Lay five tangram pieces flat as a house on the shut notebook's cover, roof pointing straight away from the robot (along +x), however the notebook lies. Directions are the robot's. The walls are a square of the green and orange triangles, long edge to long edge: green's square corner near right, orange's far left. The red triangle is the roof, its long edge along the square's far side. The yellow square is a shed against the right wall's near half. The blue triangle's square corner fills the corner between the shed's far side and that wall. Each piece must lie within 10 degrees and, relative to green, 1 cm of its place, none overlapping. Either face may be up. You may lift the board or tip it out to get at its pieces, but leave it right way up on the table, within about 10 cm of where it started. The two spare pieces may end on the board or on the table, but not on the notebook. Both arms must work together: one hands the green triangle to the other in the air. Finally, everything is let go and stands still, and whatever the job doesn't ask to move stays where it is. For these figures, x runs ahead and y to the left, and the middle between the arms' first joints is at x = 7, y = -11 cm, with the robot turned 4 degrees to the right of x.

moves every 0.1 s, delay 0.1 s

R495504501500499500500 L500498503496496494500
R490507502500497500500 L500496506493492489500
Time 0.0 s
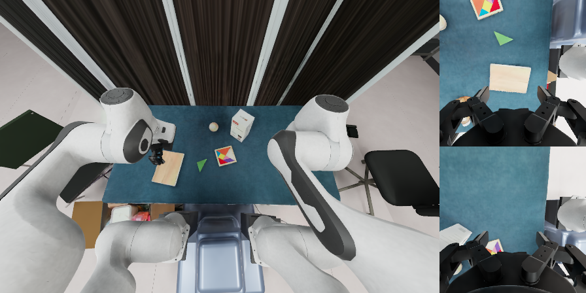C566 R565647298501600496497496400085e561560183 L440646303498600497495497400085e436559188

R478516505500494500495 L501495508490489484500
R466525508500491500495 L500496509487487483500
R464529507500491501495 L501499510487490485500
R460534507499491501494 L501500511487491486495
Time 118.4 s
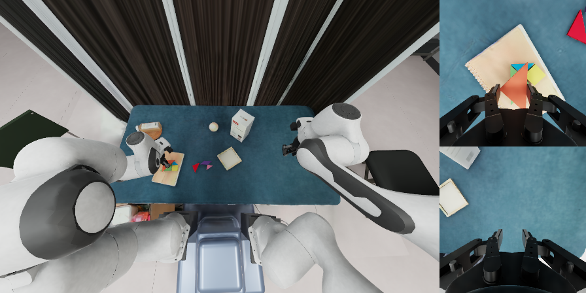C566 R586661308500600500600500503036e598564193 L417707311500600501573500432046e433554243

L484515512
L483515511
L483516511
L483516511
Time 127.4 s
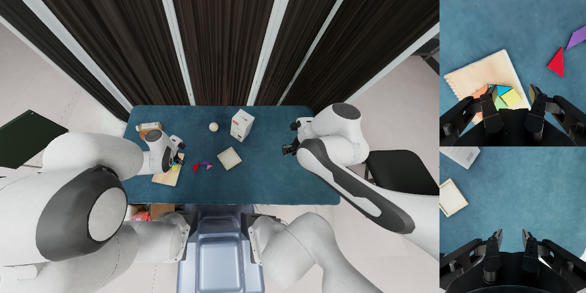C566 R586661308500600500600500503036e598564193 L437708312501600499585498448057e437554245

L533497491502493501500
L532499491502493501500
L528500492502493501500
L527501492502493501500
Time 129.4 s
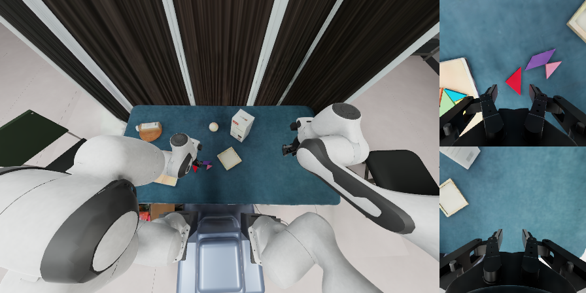C566 R586661308500600500600500503036e598564193 L461709308500600499594500465057e443554245

L500505499
L499503499
hold
L499499501
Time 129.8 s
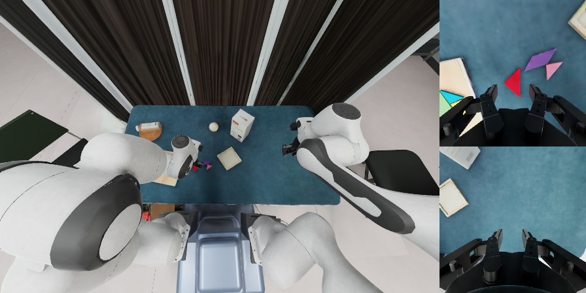C566 R586661308500600500600500503036e598564193 L461711308500600500594500465057e443555247

L499498501
L499498501
L499498500
L500498500
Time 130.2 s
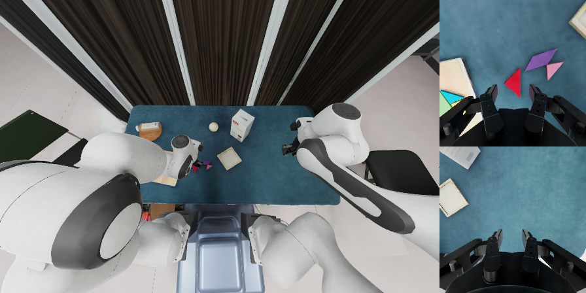C566 R586661308500600500600500503036e598564193 L461711308500600500594500465057e443555247

L500498500
L500498500
L500498500
L499504501
L498509501
L498509501
L498513500
L499516499
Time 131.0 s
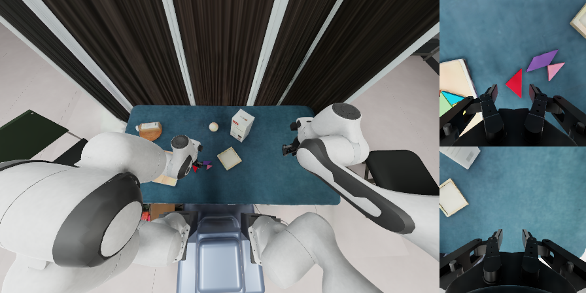C566 R586661308500600500600500503036e598564193 L460711308500600501594500465057e443555248

L500517499
L501515499
L501514500
L501513501
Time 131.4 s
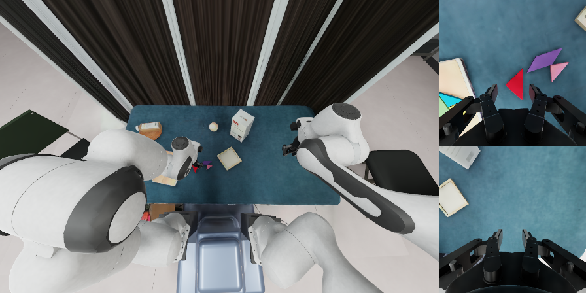C566 R586661308500600500600500503036e598564193 L460714308500600501594500465057e444556251

L501512502
L501511502
L501510502
L501510503
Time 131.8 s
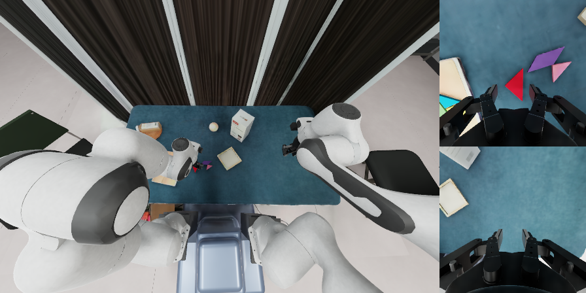C566 R586661308500600500600500503036e598564193 L460716307500600501594500465057e444557253

L502509503
L502508503
L502508504
L501507504
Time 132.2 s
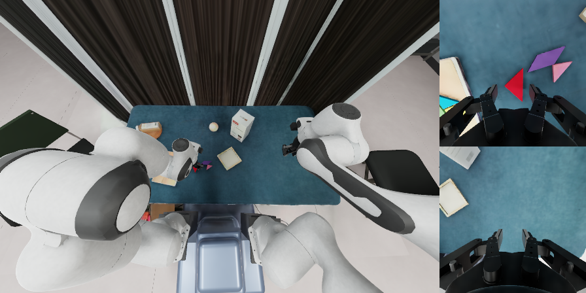C566 R586661308500600500600500503036e598564193 L460716307500600501594500465057e444557254

L501507504
L501506504
L501505503
L501503503
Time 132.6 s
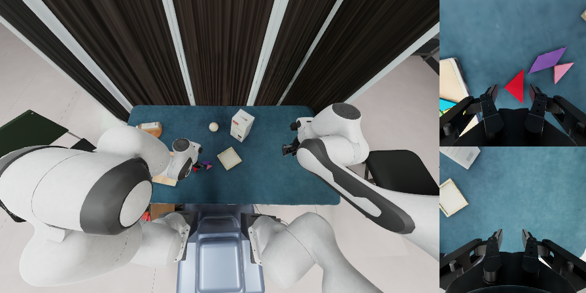C566 R586661308500600500600500503036e598564193 L460718308500600500594500465057e445558255

hold
hold
L500498499
L500498499
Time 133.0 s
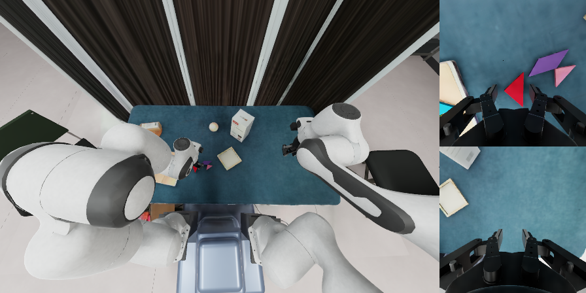C566 R586661308500600500600500503036e598564193 L460718309500600500594500465057e445559257

L499498499
L499498499
L499498499
L499498499
L499498499
L500498499
L500498499501500500460
L500498499501500500460
L500498498501500500460
L500498497500500500460
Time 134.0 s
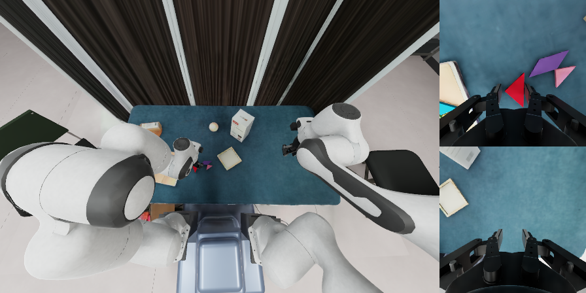C566 R586661308500600500600500503036e598564193 L460718309500600501594500466032e445559257

L503500496500500500468
L502500496500500500468
L502500497500500500468
L502500497
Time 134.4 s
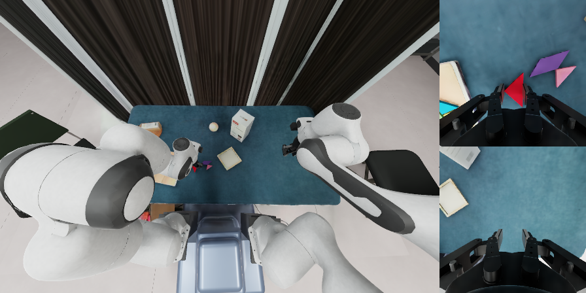C566 R586661308500600500600500503036e598564193 L460718309500600501594500466032e445559256

L501500497
L500500498
hold
hold
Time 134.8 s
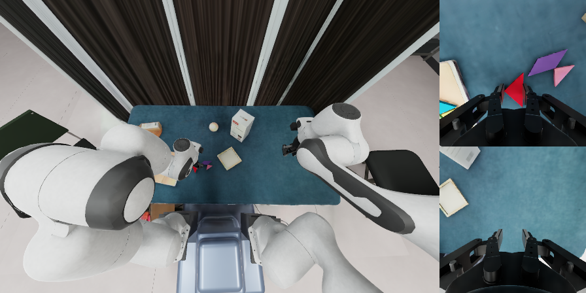C566 R586661308500600500600500503036e598564193 L461718308500600501594500466032e445558256

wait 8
L496490500499502500490
L493480501499505500490
L484471505500513500490
L475464512501521499490
L467467516501525499490
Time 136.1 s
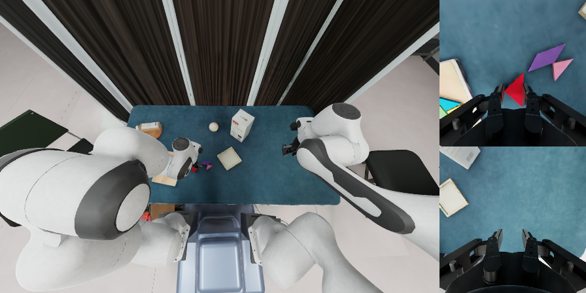C566 R586661308500600500600500503036e598564193 L458714308499600500590501456032e443557251

L463472516501527499490
L463482516500527499490
L463489516500528499490
L462494517499528498490
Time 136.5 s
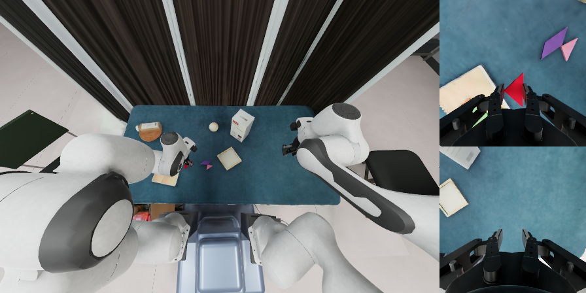C566 R586661308500600500600500503036e598564193 L448708311499600501577502436032e440554245

L461496519499528498490
L460497522499528498490
L460497525499528498490
L461500526499528499490
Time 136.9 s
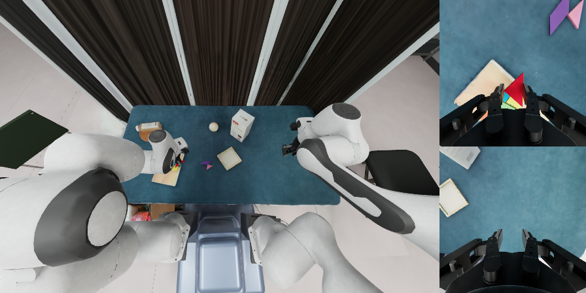C566 R586661308500600500600500503036e598564193 L435707314499600501552501414032e437554244

L462503526499528499490
L473505522499520499490
L475510521498518498490
L478513520498517498490
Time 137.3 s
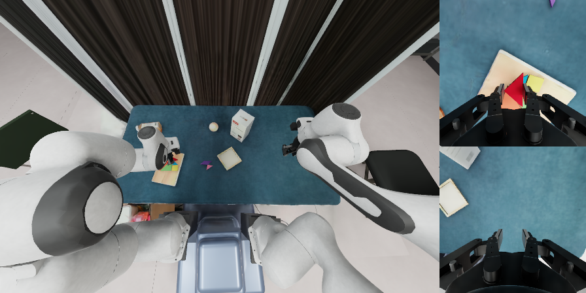C566 R586661308500600500600500503036e598564193 L426705317499600502530502405032e434554246

L478514520498516498490
L480513520498513498490
L482513519499511498490
L485513518499509498490
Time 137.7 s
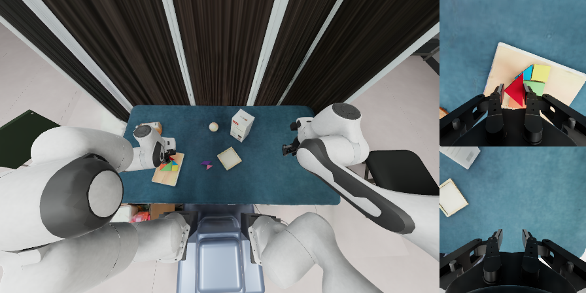C566 R586661308500600500600500503036e598564193 L422707319499600501517501402032e433555248

L486512517499508498490
L487512517500507498490
L487512518500507498490
L487512518500507498490
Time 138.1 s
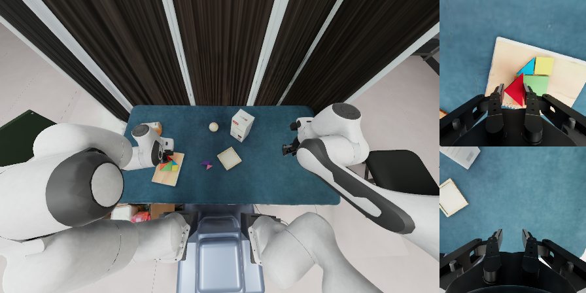C566 R586661308500600500600500503036e598564193 L418709320499600500509500400032e432556251

L489511517500506498490
L492510517500504498490
L494509516
L496508515
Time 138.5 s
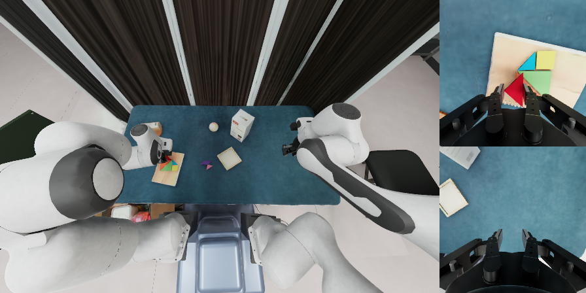C566 R586661308500600500600500503036e598564193 L417710320499600499505499400032e431557253

L496507515
L496507514
L496507513
L498506509
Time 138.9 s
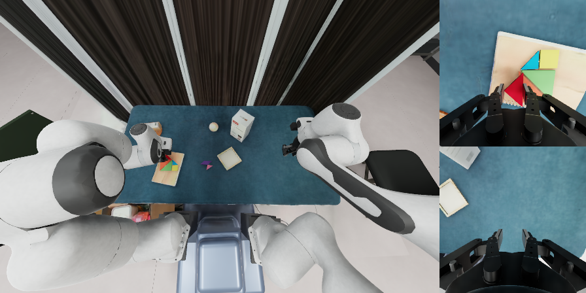C566 R586661308500600500600500503036e598564193 L416710323500600500504500400032e431558255

L499505505
L501502502
hold
L501497499
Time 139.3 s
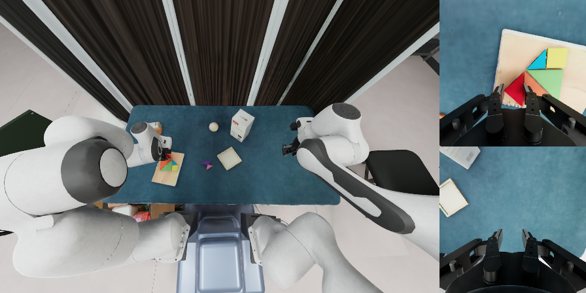C566 R586661308500600500600500503036e598564193 L416712324501600499504499400032e430559258

L500496498
L500496498
L500496498
L500496498
L500496498
L500496497
L500496497
L500497497
L500498496
L500499496
